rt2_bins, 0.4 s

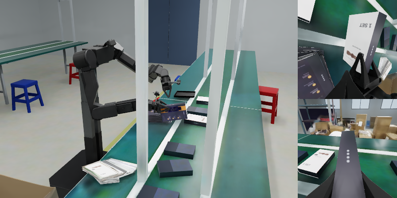R 549 -71 166, 98 19 -10, 19 -98 0, 34. L 521 27 216, 35 -51 -79, 17 -79 58, 0. Camera 993 -1665 832, -32 88 -34, 94 34 0

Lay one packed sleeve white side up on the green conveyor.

0 138 131 125 166 138 131 255 106 161 105 98 129 135 255
